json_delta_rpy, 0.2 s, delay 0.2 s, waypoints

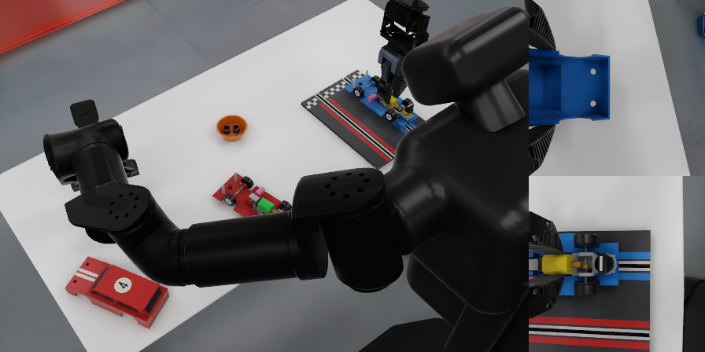R 458 -344 56, 0 0 -100, -5 100 0, 24. L 626 347 75, 47 -14 -87, -28 -96 0, 80. Camera -280 566 1170, 51 -36 -78, -59 -81 -1

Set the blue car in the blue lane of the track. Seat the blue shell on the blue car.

{"right": {"position": {"x": 2.5, "y": 1.2, "z": -5.8}, "rotation": {"roll": 0.0, "pitch": -0.6, "yaw": 0.1}, "grip": 0.12}, "left": {"position": {"x": 0.4, "y": 0.0, "z": 0.5}, "rotation": {"roll": -0.2, "pitch": -0.2, "yaw": -0.4}, "grip": 0.71}}
